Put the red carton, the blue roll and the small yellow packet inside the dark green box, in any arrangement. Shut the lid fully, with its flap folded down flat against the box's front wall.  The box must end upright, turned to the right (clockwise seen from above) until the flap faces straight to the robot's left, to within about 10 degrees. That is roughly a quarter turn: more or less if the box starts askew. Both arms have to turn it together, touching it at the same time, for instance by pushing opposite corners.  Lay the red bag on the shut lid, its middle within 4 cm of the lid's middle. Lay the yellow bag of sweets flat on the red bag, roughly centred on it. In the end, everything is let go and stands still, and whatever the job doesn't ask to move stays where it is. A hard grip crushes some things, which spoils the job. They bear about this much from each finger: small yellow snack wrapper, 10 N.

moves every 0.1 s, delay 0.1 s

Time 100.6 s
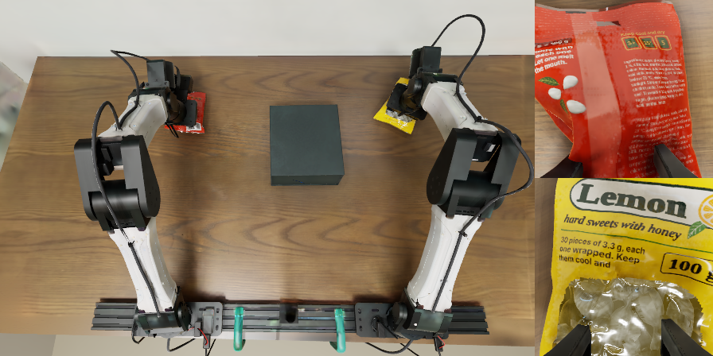C571 R595693369519591538589501454037 L440693366503591542600500492032

L501502499
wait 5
R499484499 L501485499
R498468498 L502469498
R495453497501492500490 L511455494500506501490
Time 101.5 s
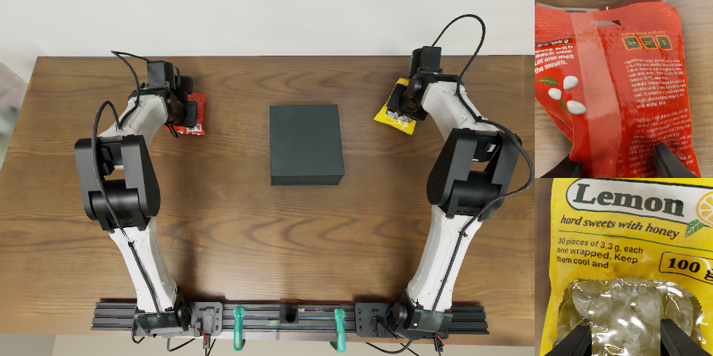C571 R595693367518592534589499454036 L440693364504592539600500491032

R493437503505484500490 L519439497503512501490
R489422507509477500490 L529426499507519501490
R491424517513481500490 L525426512514516501490
R496431525517487500490 L516428524519511501490
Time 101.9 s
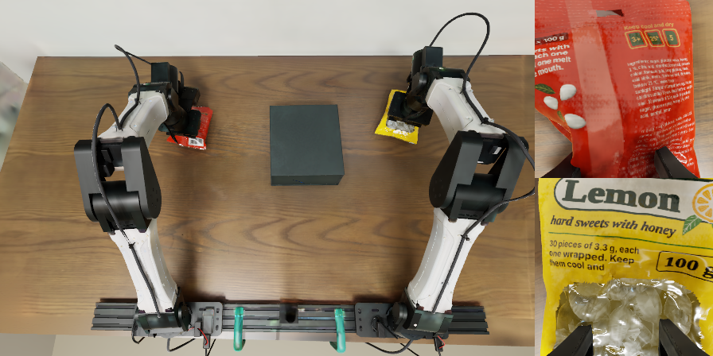C571 R592689358512597523594496466035 L445693353508597522598496481032

R500443526516493499490 L505431529520505502490
R501453522514496499490 L499434528520502502490
R502455522514498499490 L498434529520501502490
R502455522514499500490 L497434528519501503490
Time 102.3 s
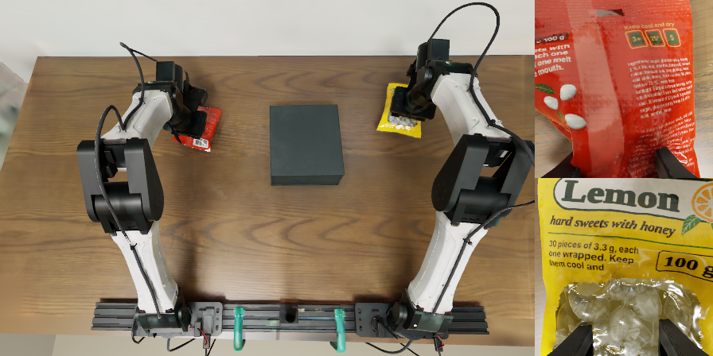C571 R591684360510596527596497473035 L448692353512597521597494475032

R498442514512491500490 L509424520518508502490
R493438504510483500490 L522423507515514501490
R488442493506477500490 L533431493510520501490
R485453489504474500490 L541445486508523500490
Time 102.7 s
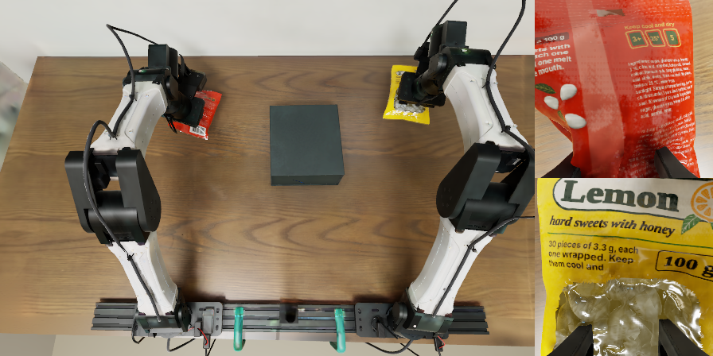C571 R590669362507593536598499483035 L451676356513594530594498467032

R484463488502473500490 L541454484507525499490
R486475491502477500490 L532463487506520499490
R490483495503482500490 L522469491506515499490
R492488497502487501490 L515474496506510499490
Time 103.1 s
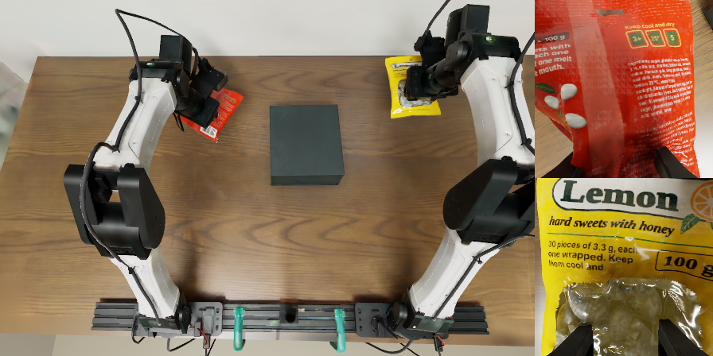C571 R585657358498592539600500507035 L462667350520594528585498447032

R494491496501490501490 L511475496506507499490
R495492497501492501490 L511475497506506499490
R496491498502493501490 L511475496506506499490
R496490497502494501490 L512477495505506499490
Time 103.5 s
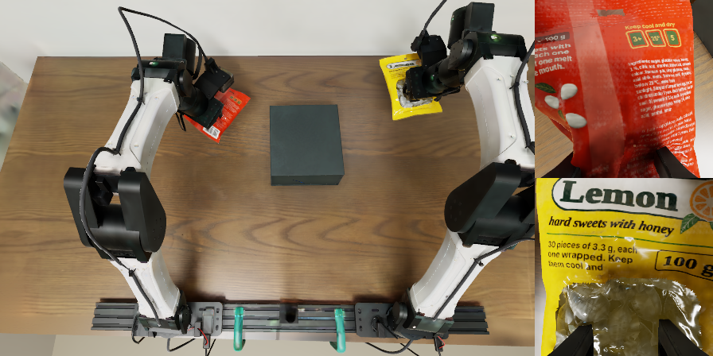C571 R584655357493592539599500517035 L465665349523593528580498441032

R496489498502495501490 L511478495504505499490
R497492498501496501490 L508480496504504499490
R498495500 L506480498504502498490
R499496500 L504480499505501498490
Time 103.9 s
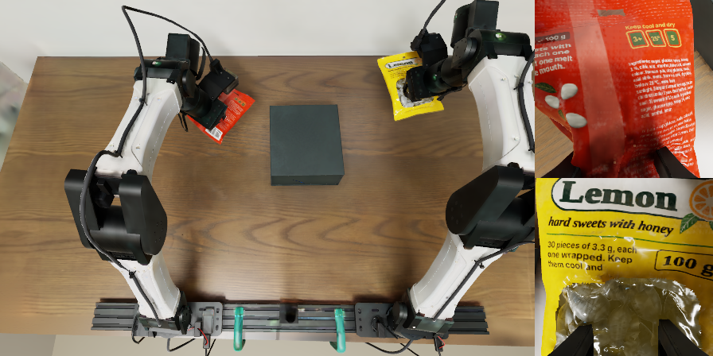C571 R583653356492592539598500522035 L467664348524593527578498437032

R499497500 L504480500505501499490
R500497500 L503481499505501499490
R500497500 L503481500504501499490
R500497501 L503484500504501499490
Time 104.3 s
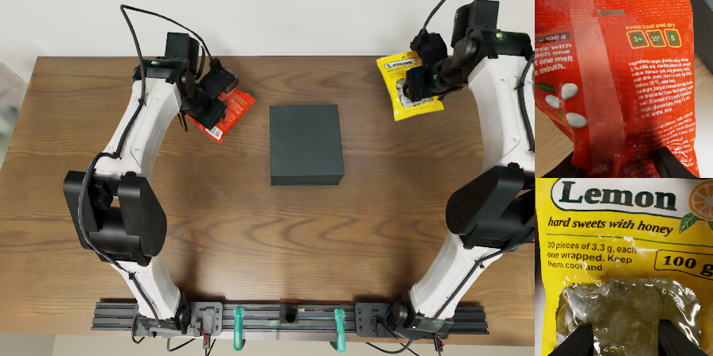C571 R583653356491592539597500523035 L468662348525593528577499437032

R499498501 L502491500
L502496500
hold
hold
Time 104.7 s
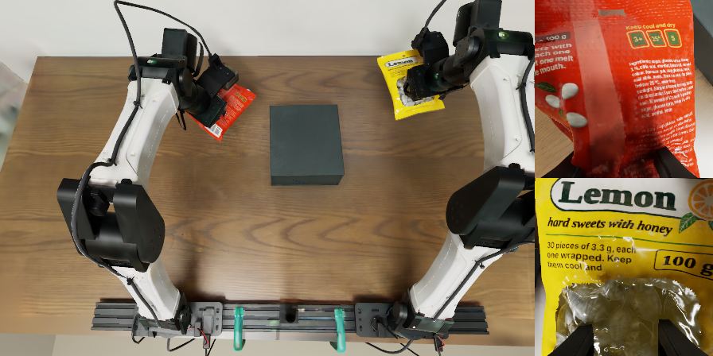C571 R583652357490591540597500523035 L468659348526592531577500436032

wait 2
L514498497499504500490
L528494494499509501490
L533492493499511501490
L536494494500512501490
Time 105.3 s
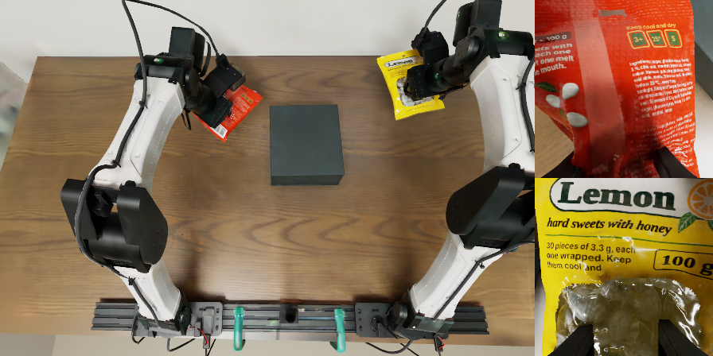C571 R583652357490591540597500523034 L474657346527592529573500432032

L535499493499513501490
L538502491498514501490
L529506494497511501490
L530512494496511501490
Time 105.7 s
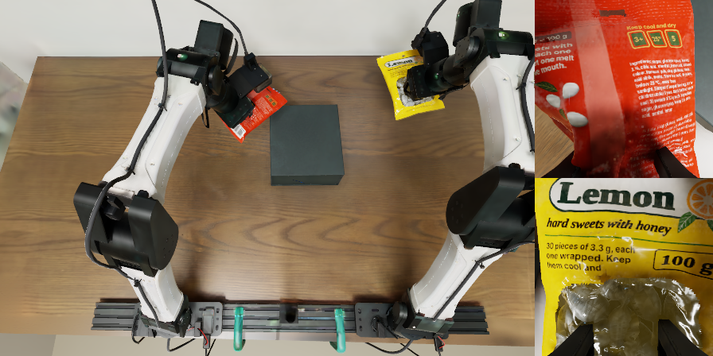C571 R583652357490591540597500523034 L487652343531591527562502422032

L532518494495512502490
L539521493495515502490
L531521494495512502490
L531522494496512501490
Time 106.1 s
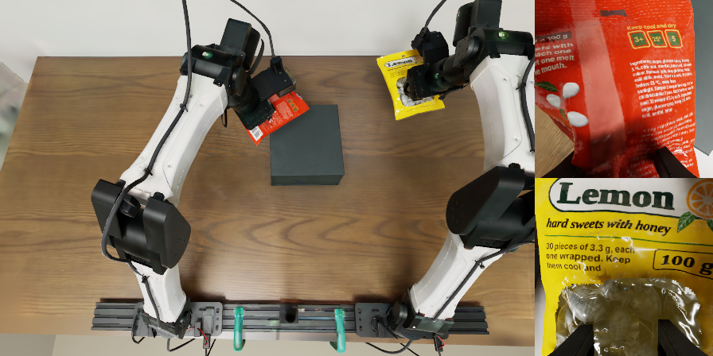C571 R583652357490591540597500523034 L498651340535591523550503414032

L532523494496512501490
L539525493496515501490
L529525494495512502490
L525531494495511502490
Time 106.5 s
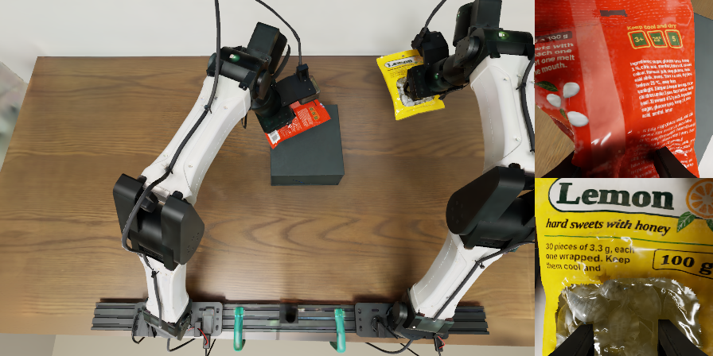C571 R583652357490591540597500523034 L509652338538591518538503407032

L521534496496510501490
L517532499497508501490
L512537497496505502490
L506541497494503503490
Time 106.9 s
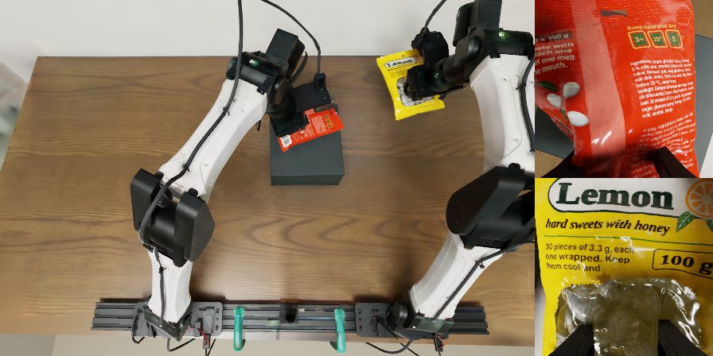C571 R583652357490591540597500523034 L517655337541590516528505404032

L501546496493501503490
L499542495492500504490
L498541494492500504490
L498538495492500504490
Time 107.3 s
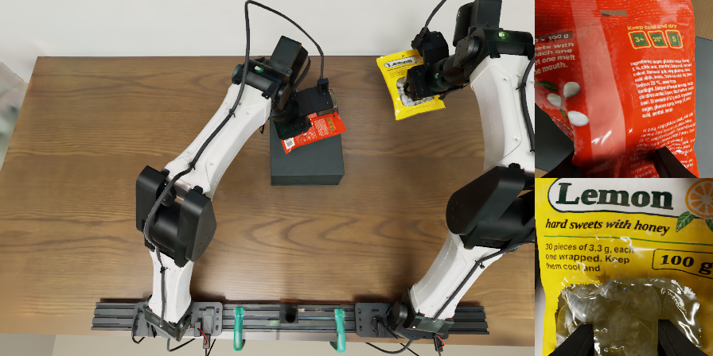C571 R583652357490591540597500523034 L518659338542589517527505404032

L498540495492500504490
L498540495493500503490
L497541494493500504490
L497541493492500504490
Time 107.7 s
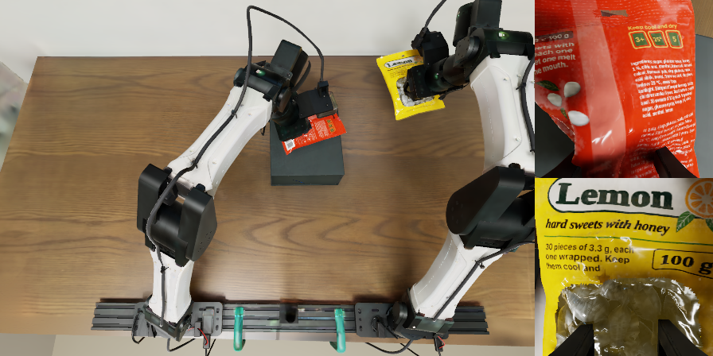C571 R583652357490591540597500523034 L518662338542589517527505404032

L497536494493500504490
L497533495493500503490
L497532494492500504490
L497531494493500504490
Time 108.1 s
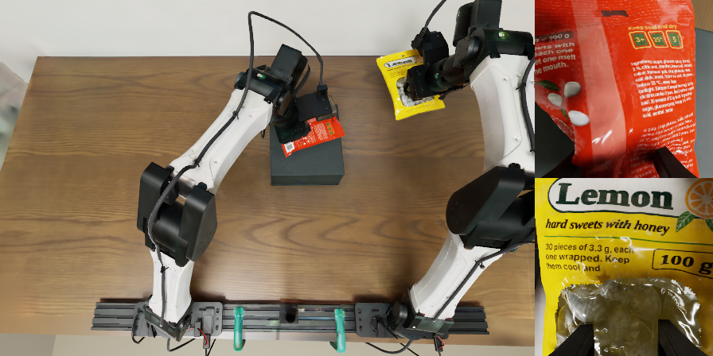C571 R583652357490591540597500523034 L518664338542590516526505404032

L497531494493500503490
L497530494493500503490
L497527495493500503490
L498516497496499502490
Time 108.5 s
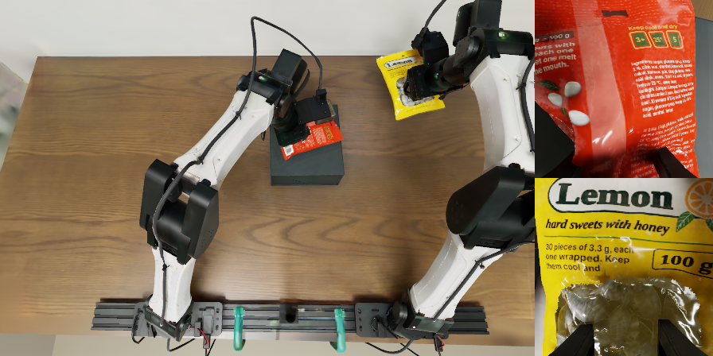C571 R583652357490591540597500523034 L518669337540591513526502404032

L499505498
hold
L500497500
L500497500
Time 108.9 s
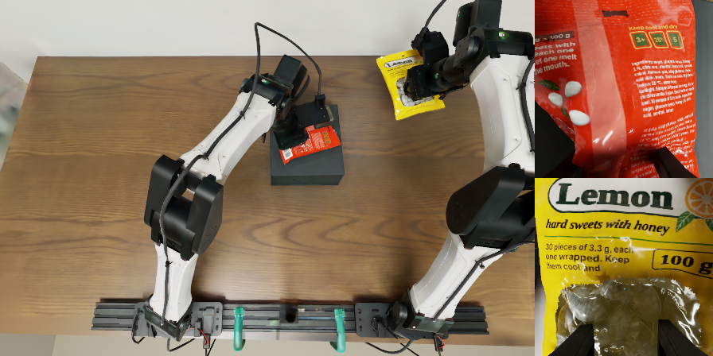C571 R583652357490591540597500523034 L518672336539592510526500404031

L500497500
L500497500
L500497500
L500498500
L499498500
L499498500
L499498500
L499498500500500500535
L499498500500500500535
L500497500501500500520
L499498500
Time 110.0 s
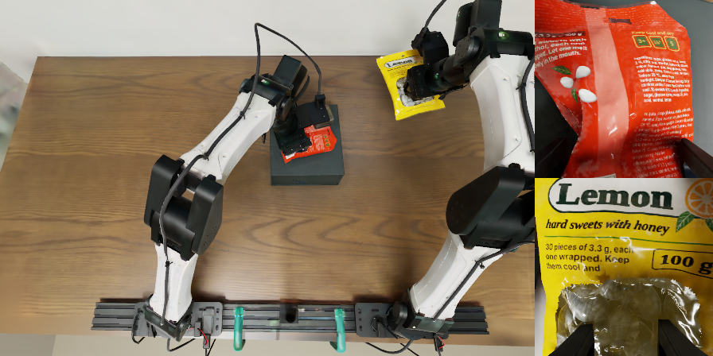C571 R583652357490591540597500523034 L518672336539592510527499404065

L500497501
L500496501
L498483501501500500508
L496469500501500500508
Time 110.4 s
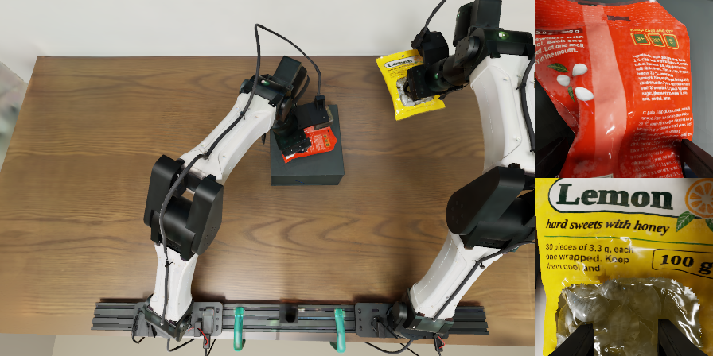C571 R583652357490591540597500523034 L517673335538592510527499404067

R487498494500496500490 L496459502502500499512
R473495488499491499490 L498452508505500498508
R470492487499490499490 L498458509505500498500
R461487486501487499490 L496464507505501498509
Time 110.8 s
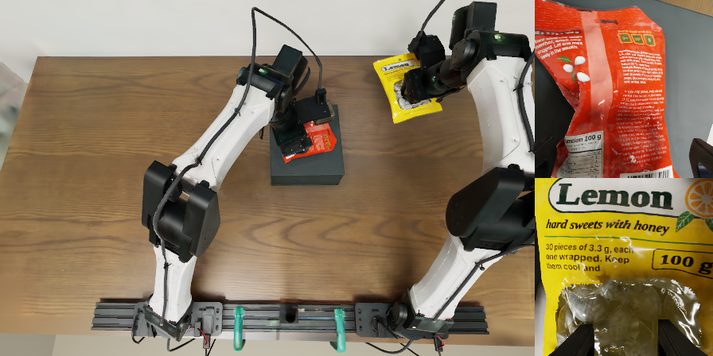C571 R580653355489592538597501525034 L516663333537593507527497404080

R460488483501485499490 L492469504504501498509
R458491480500484499490 L490469502503501499505
R468493486500487499490 L491473505504501498500
R467495485500487500490 L483477502505500498500
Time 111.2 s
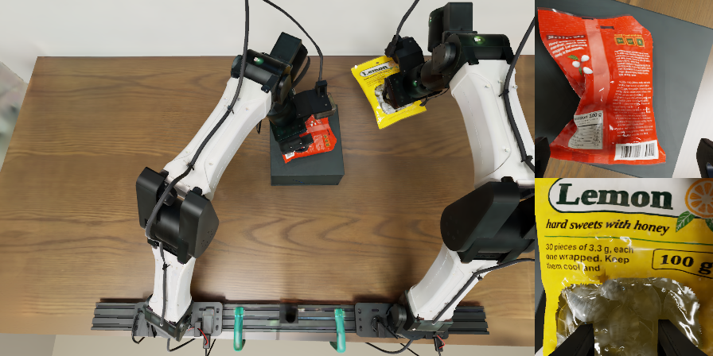C571 R567650351485592537593500537034 L515655332537593507526497404089

R465497483499485500490 L473482495503500498500
R458497480499483500490 L465485489
R465496485500486501490 L474491493
R466497484501486501490 L474497491
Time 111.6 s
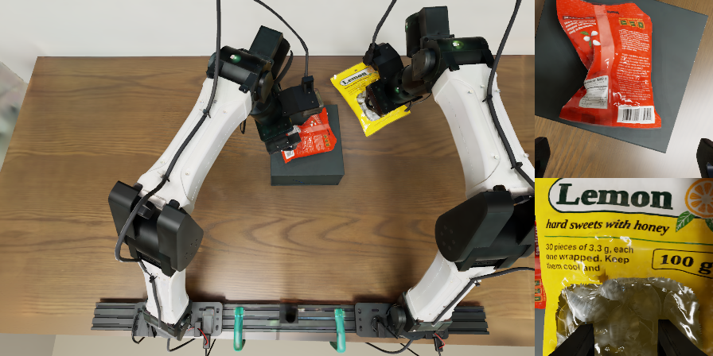C571 R556650346482592533587500549034 L507649330538592511528500404089

R465499483501485501490 L472501487
R458500481501482501490 L465501484
R465499486501485501490 L473497491501502499500
R465500486501485501490 L474496490502503499500
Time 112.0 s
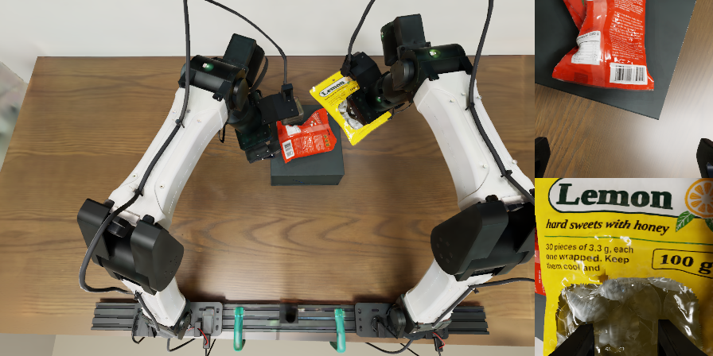C571 R546650341477593530580500560034 L497648325537592510529499404089

R464502485502485501490 L472499487501503499500
R458504482502482502490 L465501484
R466502484501485502490 L474499490
R474504488501487502490 L474499489500503498500
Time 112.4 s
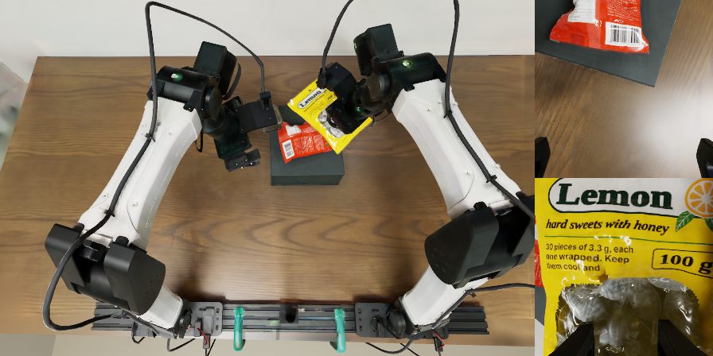C571 R534652337473592527571500570034 L487647320537592512529500404089

R478508490502489502490 L471501485499503499500
R477511489502489502490 L464501481499503499500
R482507490501490501490 L476500488500503499500
R487508492500493501490 L480499489500504498500
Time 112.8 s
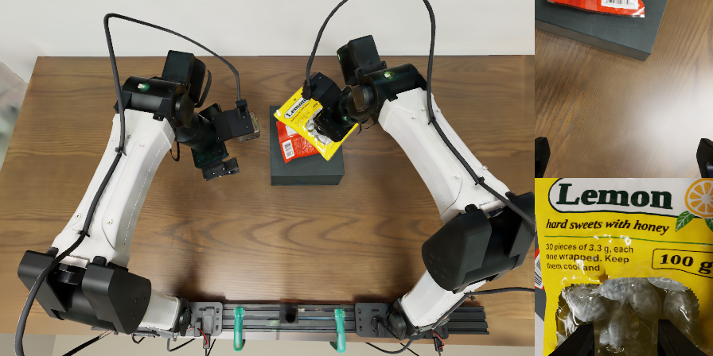C571 R528655335470592526565500576034 L477646315537592512529501404089

R492508496501495501490 L482502489499503498500
R493512495500496501490 L479503489498502499500
R493510495500496501490 L482501491
R493506495500496501490 L488501494499503498500
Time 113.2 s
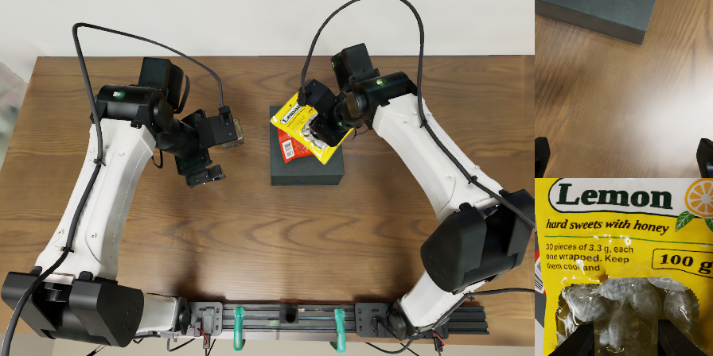C571 R527659334469592525563500578034 L471645312537592512528501404089

R493505496500497501490 L493503496499503498500
R493506497501497501490 L497503498499502498500
R494508497500497501490 L499503498
R495508496500497501490 L499503499
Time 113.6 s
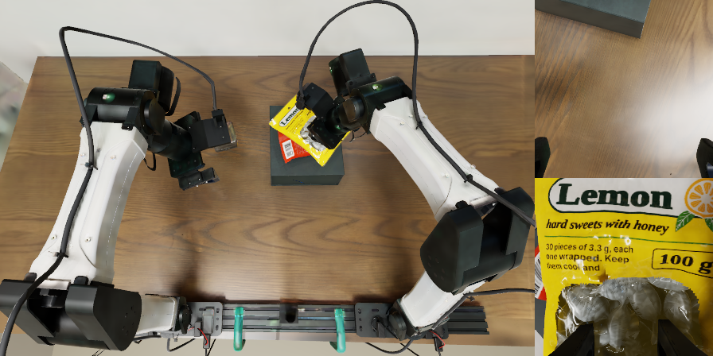C571 R526662334469591526563500578034 L469645311537592512527501404089

R495508496500497501490 L499503499
R495508496500497501490 L499503500
R495505496500497501490 L499503500
R495502497500497501490 L500503500
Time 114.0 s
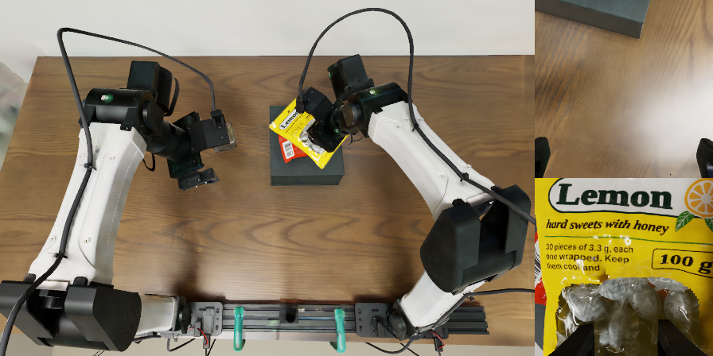C571 R526665334469591526563500578034 L468645311538592512527501404089

R495500497500497501490 L500503500
R495500497500497501490 L500503500
R495500497500497501490 L500503500
R495500497500497501490 L500503500
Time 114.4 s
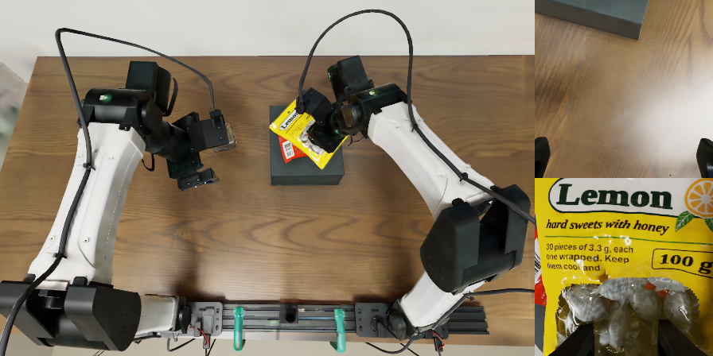C571 R526665334469592525563500578034 L469645311539591511526501404089

R495499498 L500503501
R496499498 L500503501
R498499499 L500503501
hold
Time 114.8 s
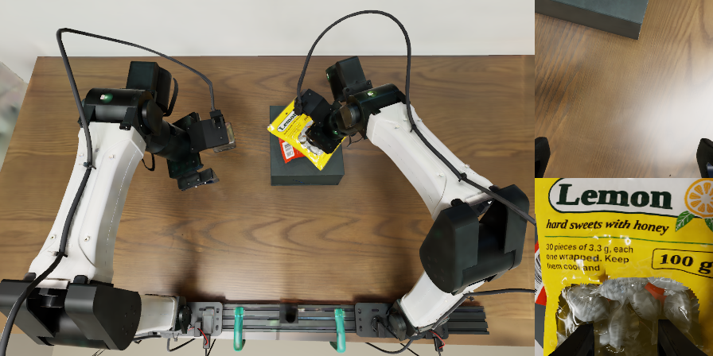C571 R525665333467591525561500579034 L469645311539591511526500403089

hold
hold
hold
R500500500500500500535
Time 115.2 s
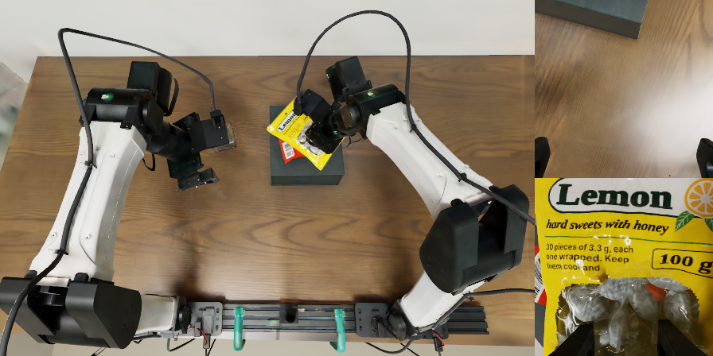C571 R525665333467591525560500580034 L469645311539591510526500403089

R500500500500500500535
R500500500500500500520
hold
hold
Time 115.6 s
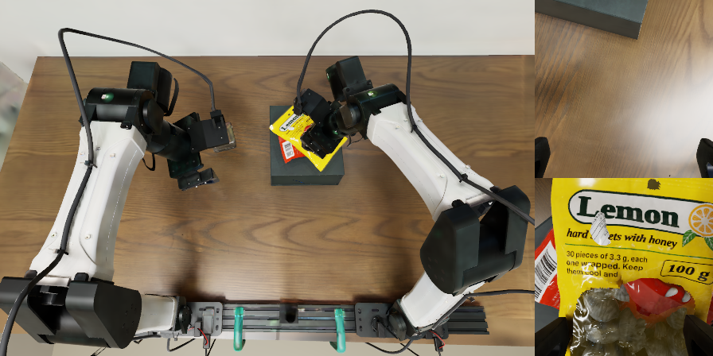C571 R525665333467591525560500580068 L469645311539591510526500403089

hold
R502488499500500499507
R504474498500501499507
R505459499501501500511
R504447505505501501508
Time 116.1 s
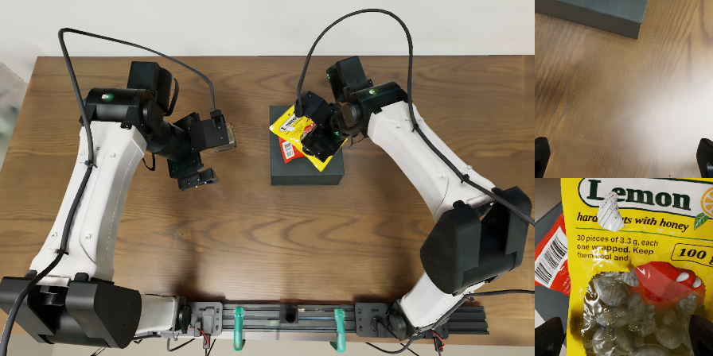C571 R526663331468593521560503580076 L469645311539591510526500403089

R505445505505501501511
R507448503504500501508
R508450502504500501500
R510450501504501501500
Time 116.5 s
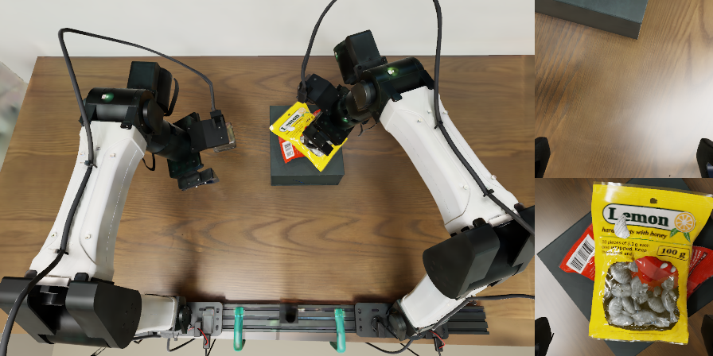C571 R526647329468592522560502580089 L469645311539591510526500403089

R509465504503501501500
R507481507503502501500
R506495506
R505499505
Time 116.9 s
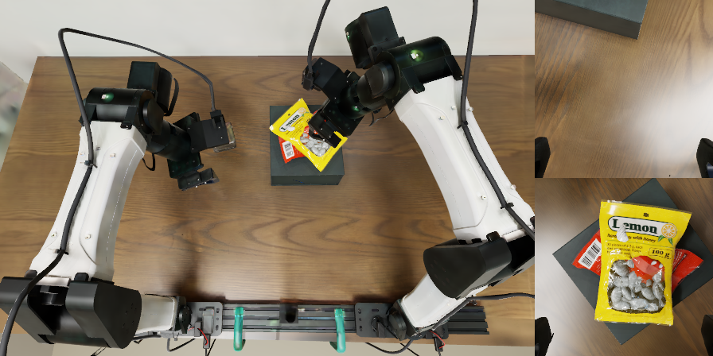C571 R527636329467591524559500581089 L469645311539591510526500403089

R506499505
R506499505
R504499504
R502501503
R501502502
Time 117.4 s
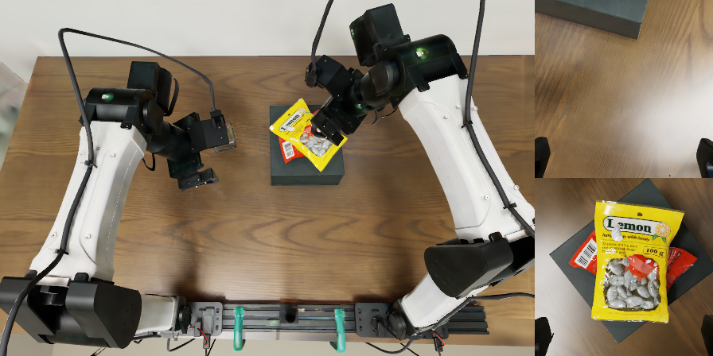C571 R528635329467591526560499580089 L469645311539591510526500403089

R500503502
R500503502
R500505501
R500505501
